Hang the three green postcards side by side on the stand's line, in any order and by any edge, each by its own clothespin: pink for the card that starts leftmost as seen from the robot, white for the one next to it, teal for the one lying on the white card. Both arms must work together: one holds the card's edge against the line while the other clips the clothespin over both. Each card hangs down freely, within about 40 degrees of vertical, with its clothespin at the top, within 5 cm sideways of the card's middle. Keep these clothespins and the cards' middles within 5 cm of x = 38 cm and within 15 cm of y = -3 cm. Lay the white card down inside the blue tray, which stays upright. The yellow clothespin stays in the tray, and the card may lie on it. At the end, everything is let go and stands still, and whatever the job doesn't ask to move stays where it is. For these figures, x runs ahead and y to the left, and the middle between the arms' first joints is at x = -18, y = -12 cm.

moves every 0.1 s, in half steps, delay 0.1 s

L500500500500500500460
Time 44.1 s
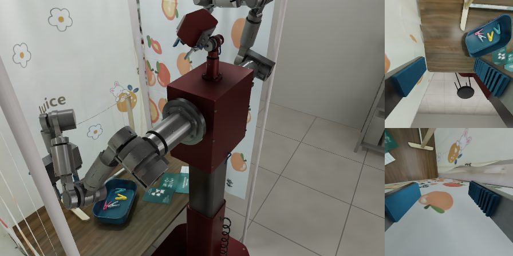C535 R485629599452582530434443549075e555551524 L385703438500600499555501583074e408673405

L500500500500500500460
L500500500500500500461
L500500500500500500475
L500498500500500500490
hold
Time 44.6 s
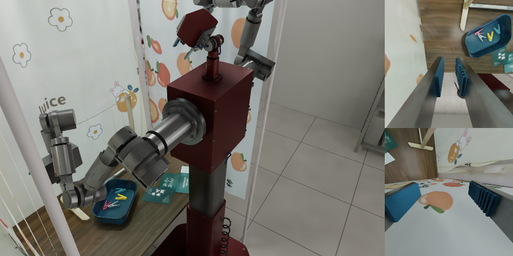C535 R485629599452582530434443549075e555551524 L385703438500600499555501583016e408673405

hold
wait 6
L499506506500496500500e501502502
L500520522502488499500e509508506
L504540541504480499500e518516512
L506558559506472501500e526524516
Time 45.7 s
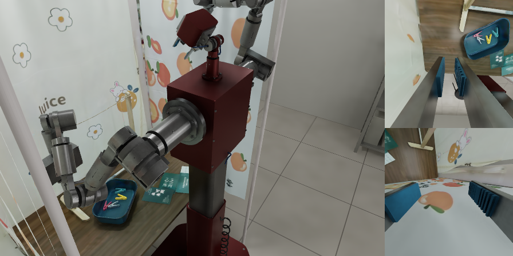C535 R485629599452582530434443549075e555551524 L385707443501600501548499588015e411675407

L511574573506464501500e534530521
L514588585507460503500e541534525
L518598590508458504500e548536528
L523602594509458506500e554536529
L530604598511458509500e559534530
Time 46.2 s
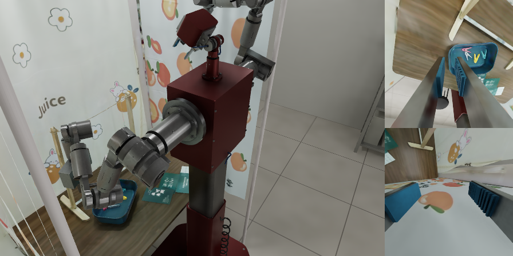C535 R485629599452582530434443549075e555551524 L388730465496600507512493599015e422683413

L539600599512462511500e562532528
L546590599514468510500e562528528
L552580600518472509500e563524525
L558566596521476510500e562522520
L562552591520482508500e557518519
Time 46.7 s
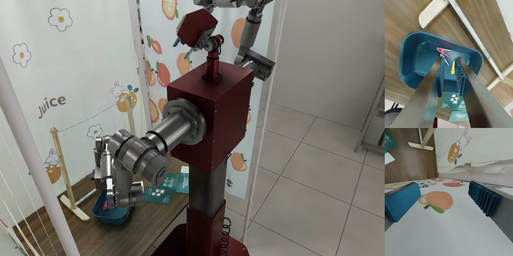C535 R485629599452582530434443549075e555551524 L400753492483597519481478596015e437690419

L561538582519488506500e550512519
L553526568518492505500e541508513
L542516551514496503500e530506509
L526508531507498500500e519502506
L511502512e507502503
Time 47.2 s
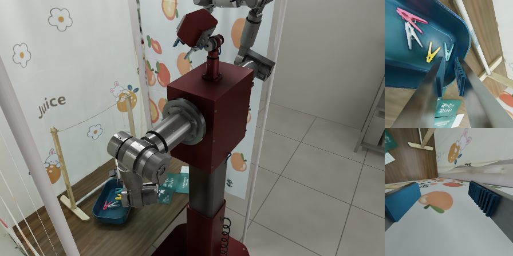C535 R485629599452582530434443549075e555551524 L412759507478593530476465590015e446692423

hold
hold
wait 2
L491510501501502502500e497500499
L472536502499508503500e491496504
L451562499496512505500e481490511
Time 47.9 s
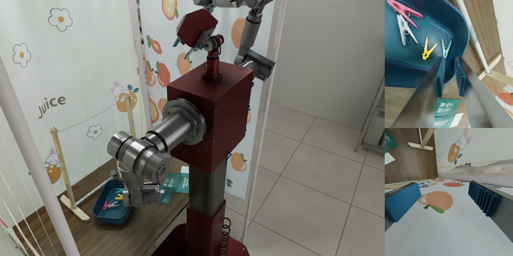C535 R485629599452582530434443549075e555551524 L411763508478593531479465591015e446692424

L441572495496514505500e476486514
L450566491498512504500e479488512
L467542491499506503500e487492509
L486514497e495496503
L496502501
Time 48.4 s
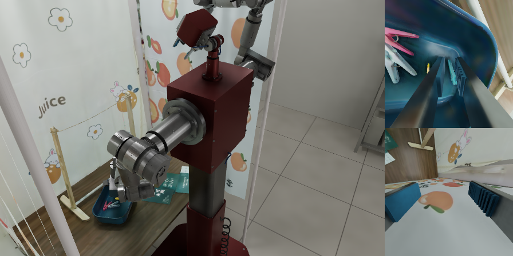C535 R485629599452582530434443549075e555551524 L401776506478593531487466593015e442690426

hold
hold
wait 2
L497502499
L496502498
L497502499e479496495
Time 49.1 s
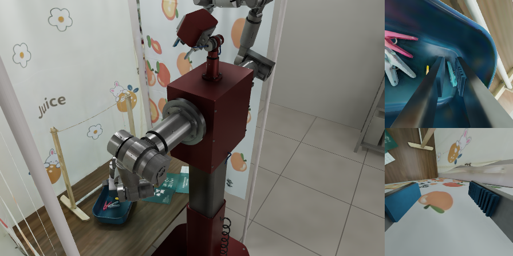C535 R485629599452582530434443549075e555551524 L400777506478593531487466593015e442689426

L497504499e477494494
L496502498
L497502499
L499502498
L500504500
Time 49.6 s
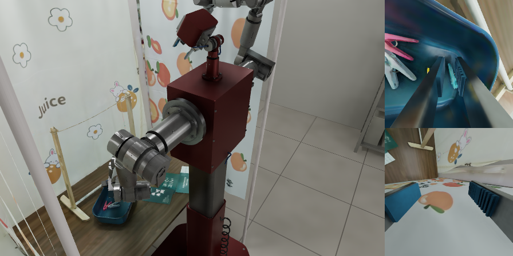C535 R485629599452582530434443549075e555551524 L399777506478593531487466593015e439689425

L498504501e483494500
L498504501e480492499
L498504501
L498504501
L498504501
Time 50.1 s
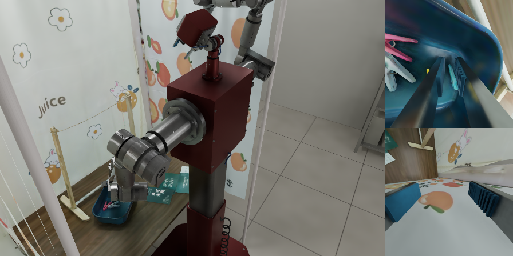C535 R485629599452582530434443549075e555551524 L399778506478593531487466593015e436688425

L499504503
hold
L498502501e486494500
L498504501e483492500
L498504501
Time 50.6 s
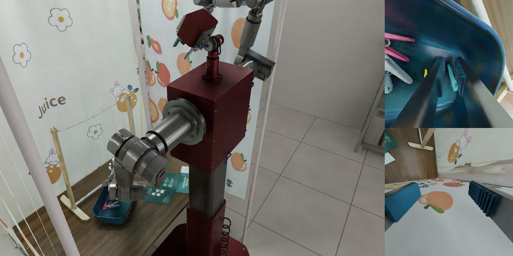C535 R485629599452582530434443549075e555551524 L399779507478593531487466593015e435687426

hold
L498502501
L499504503
L499504503
L498504501
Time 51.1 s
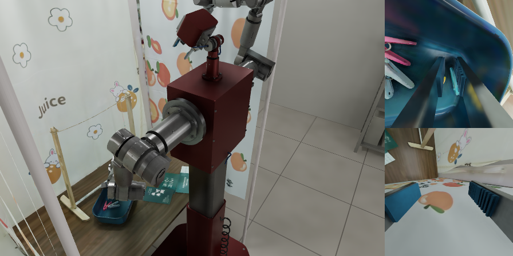C535 R485629599452582530434443549075e555551524 L398781506478593530487466593015e434686426

hold
hold
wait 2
L503500501502492496500
L504500499504484495500
L504500499504480495500
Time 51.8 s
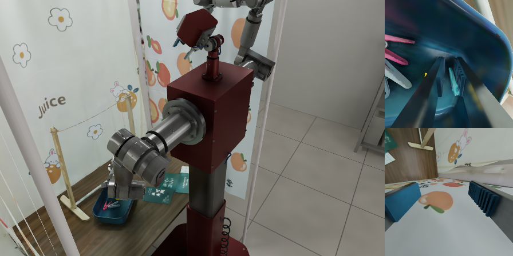C535 R485629599452582530434443549075e555551524 L398781507478592531482465592015e435686427

L506500501504480492500
L508500502506478491500
L510502500506474491500
L507502500504484495485e496500498
L501500502502496499485e489496498
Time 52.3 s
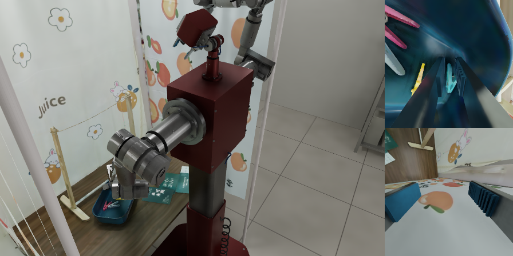C535 R485629599452582530434443549075e555551524 L401781508478593531461463584004e437687427

hold
hold
hold
L500494500
L500488500
L508448490
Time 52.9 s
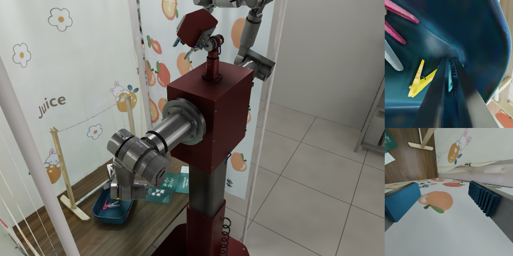C535 R485629599452582530434443549075e555551524 L400779508478592532461462584004e436688425

L514412481
L515402473
L516400474
L509444484
L501488494
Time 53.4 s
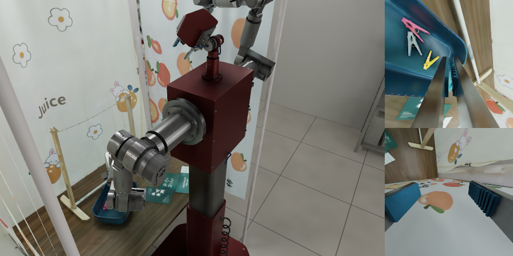C535 R485629599452582530434443549075e555551524 L403756504478592532461462584004e435690417

L500502500
hold
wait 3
L501500497e500500500
L499500496498504501497e499500498
L500502493495510503497e499500498
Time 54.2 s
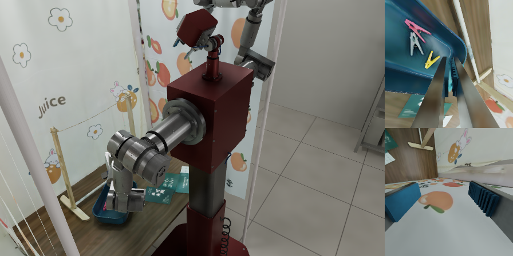C535 R485629599452582530434443549075e555551524 L403757503478592531462462585004e435690417

L500502490495514503497e499500498
L503502486492518503497e499502496
L503500483491520504497e501502497
L502500482489524505497e501502494
L503502479489528505497e500502493
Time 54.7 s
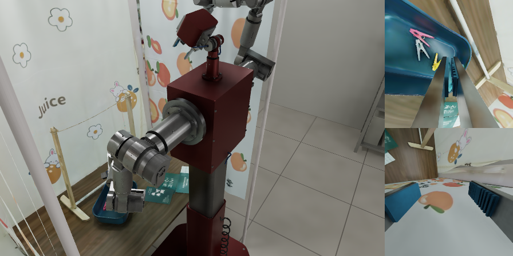C535 R485629599452582530434443549075e555551524 L404757499480594528481468593004e435691416

L502502474489530505497e499502488
L502502472487532506497e499504488
L502502472486536507497e500502490
L504502471486540507497e500502490
L505502468486540505497e499502488
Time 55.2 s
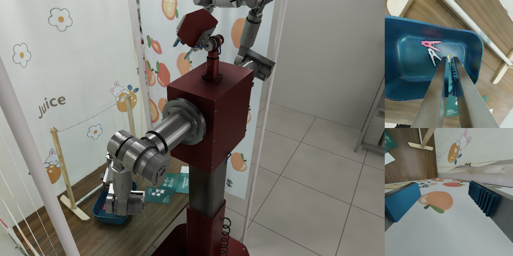C535 R485629599452582530434443549075e555551524 L405758492482596523515480597004e435691414

L505502468485542503497e500502490
L505500468485544506497e500502490
L505500465486544505497e501502487
L507500464485544503497e501502487
L505498465485546503497e500502490
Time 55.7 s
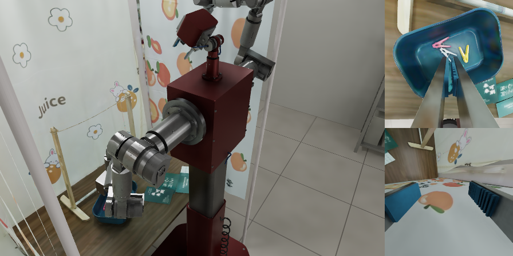C535 R485629599452582530434443549075e555551524 L406758484486598516554494584004e435692410

L506498467487546502497e499502488
L508498466487546502497e499502488
L508498466487546502497e499502488
L506498467487544499497e500502490
L505498468487542499497e500502490
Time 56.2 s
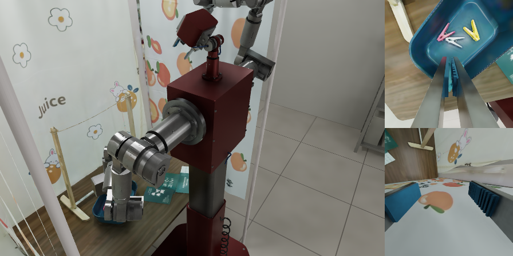C535 R485629599452582530434443549075e555551524 L408757475490599509585504552004e435692408

L506496469490542500497e500502490
L507496471492540498497e501502487
L507498471492536498497e500502490
L506496474492534498497e500500493
L506496477492532498497e498500494
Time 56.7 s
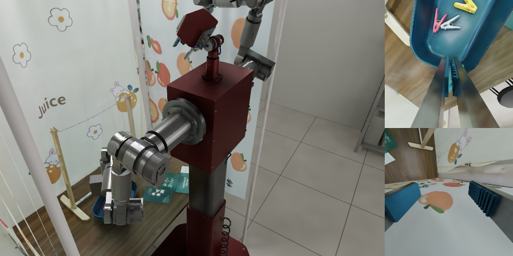C535 R485629599452582530434443549075e555551524 L409756467493600504598507517004e435693405

L505496479493530497497e499500496
L505498482493526497497e501500494
L504498485496520498497e501500494
L502498489497516499497e501500494
L500498490497512499497e499500496
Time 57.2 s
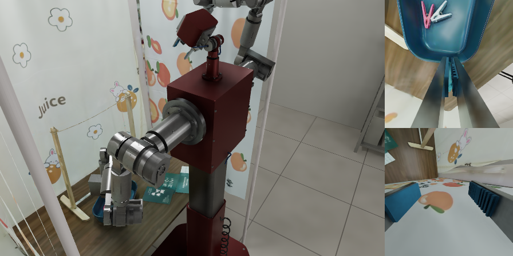C535 R485629599452582530434443549075e555551524 L411756463495600501600505495004e435693404

L501498494499506498497e501500497
Le502500499
hold
hold
hold
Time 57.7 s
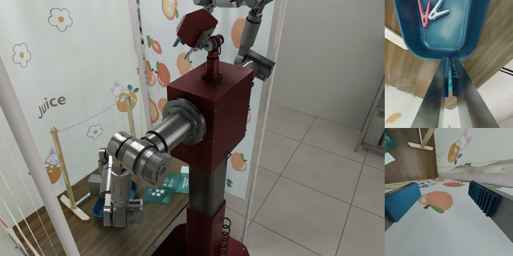C535 R485629599452582530434443549075e555551524 L411755462495600500600505492004e435693403

hold
L500502500e502500499
L501502497500506500497e502502496
L500504493499512498497e503502493
L500508490499516498497e504502492
L501510487499520498497e505502489
L503512483499524496497e505504487
L502512482499528496497e507504486
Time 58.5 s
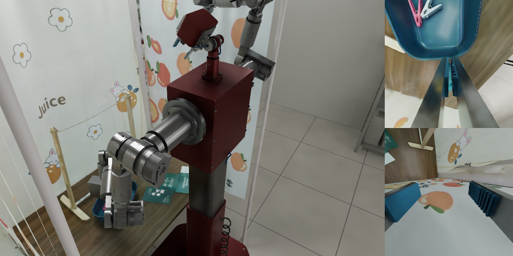C535 R485629599452582530434443549075e555551524 L411757459497600499597503475004e436694401

L503514479499532496497e508504483
L501516477499534496497e508504483
L502516474499536496497e509504482
L501516473499538496497e510504479
L502516472501540494497e510504479
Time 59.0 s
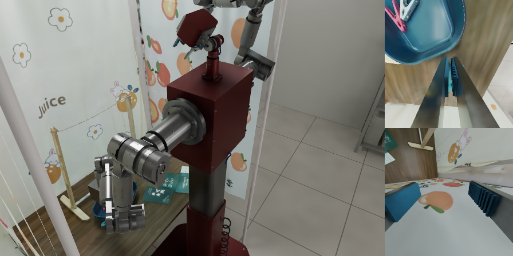C535 R485629599452582530434443549075e555551524 L411761453501600499583499444004e438694397

L501516470501542494497e511504478
L501518470502542496497e511502478
L501516470502540496497e510502476
L501516470502540496497e510502479
L500514471502540496497e511502480
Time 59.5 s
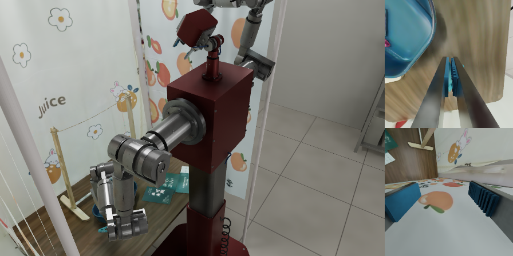C535 R485629599452582530434443549075e555551524 L412765445505600500553497415004e441695391

L501514470501538497497e509500482
L501512473502536499497e508500480
L501512473503536498497e509500482
L499510474503534498497e509500484
L499508477502528499497e507500486
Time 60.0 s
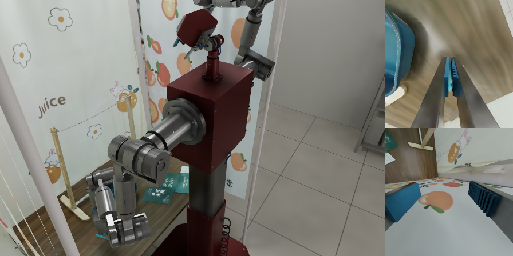C535 R485629599452582530434443549075e555551524 L412768438507600500520499402004e443695386

L499508481502524499497e507500488
L500508483502522499497e505500489
L500506486502518499497e503500491
L500504490502512499497e503500493
L499502496500506500497e501500497
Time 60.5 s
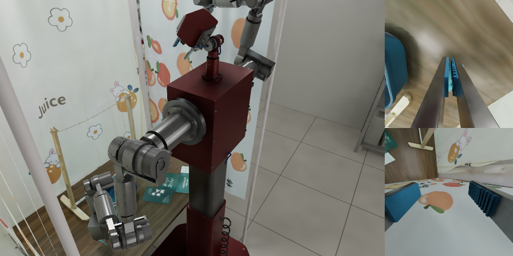C535 R485629599452582530434443549075e555551524 L412770434508600501502500400004e444695384

L499500498e500500500
hold
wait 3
L499512498
L499524498
L500528500
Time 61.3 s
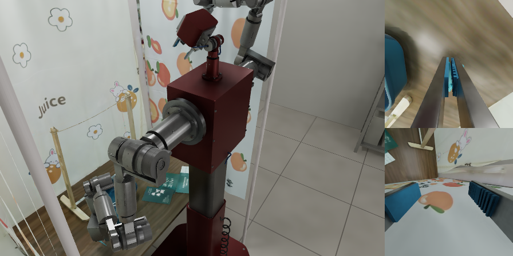C535 R485629599452582530434443549075e555551524 L411772434508600500501500400004e445695383

L501528502
L500528500
L500522500
L500518500
L500520500
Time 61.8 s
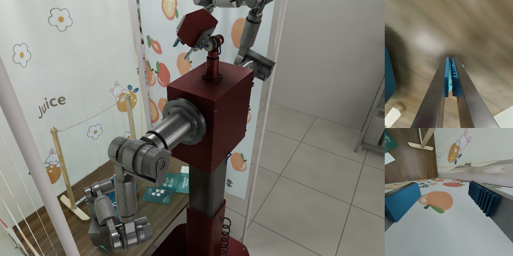C535 R485629599452582530434443549075e555551524 L411779434508600500502500400004e445695384

L500516500
L498508501
L500504500500500500514
L502502499500500500511
hold
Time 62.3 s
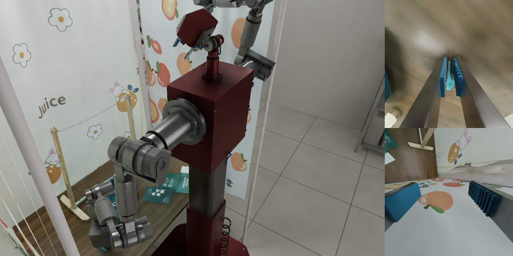C535 R485629599452582530434443549075e555551524 L411781434508600500502500400015e445696384

hold
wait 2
L500482500
L500464500
L500442500
L500428500
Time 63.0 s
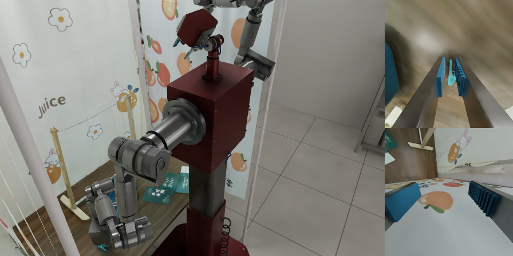C535 R485629599452582530434443549075e555551524 L411774435507600501501501400014e445695384

L500424500
L499422498
L501456497
L500490500
hold
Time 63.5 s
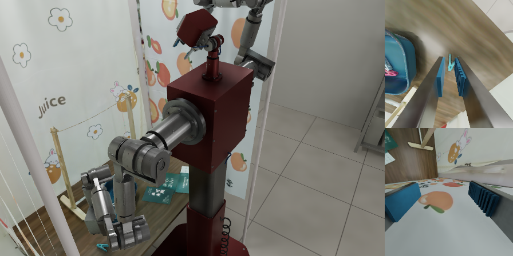C535 R485629599452582530434443549075e555551524 L411760434508600501501501400014e442695386

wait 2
L493504536502494503500e495502525
L475512619507482510500e488506581
L462506686514476517500e482500626
L468492660514484517500e486494604
L486490575506496508500e494496548
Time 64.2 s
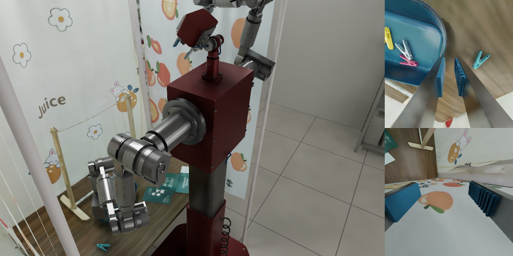C535 R485629599452582530434443549075e555551524 L406761464498600509514509401014e440695399

L499498516
hold
hold
hold
L492502534506496505500e504500517
L477500601516488516500e506494552
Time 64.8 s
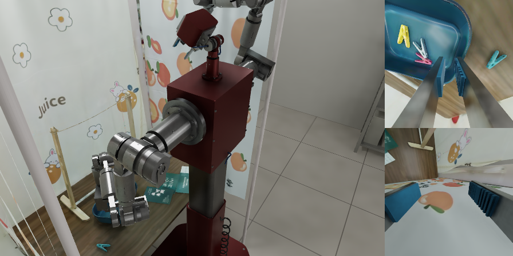C535 R485629599452582530434443549075e555551524 L404761466495599509516510402014e440694406

L477496615517490518500e506492559
L488494561508496509500e503494532
L497498514
hold
hold
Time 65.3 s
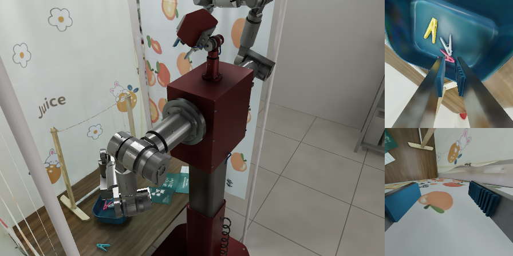C535 R485629599452582530434443549075e555551524 L402761482487598517519519404014e441694413

hold
L513520508e502500499
L540566526e502502503
L560598532e503502505
L551582518e502502503
L523536506e501500502
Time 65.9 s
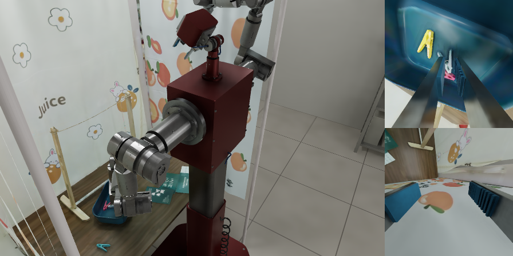C535 R485629599452582530434443549075e555551524 L411777486488598516520518404014e441694414

L506506501
hold
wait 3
L501502502
L502502503
L501502504
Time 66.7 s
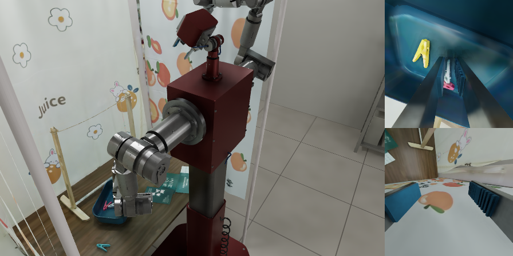C535 R485629599452582530434443549075e555551524 L412777486487598516520518404014e442694414

L501504504
L501504504
L501504502
L501504502
L501504502
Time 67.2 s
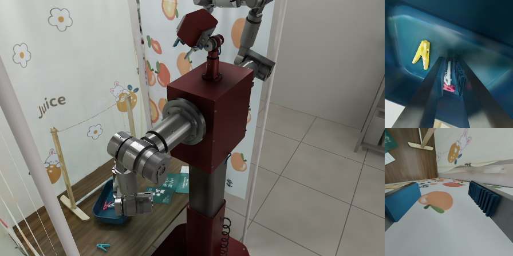C535 R485629599452582530434443549075e555551524 L412779487487598516520518404014e441693415

L499504503
L499504503e487496499
L499504503e487496499
L499504503
L500506500
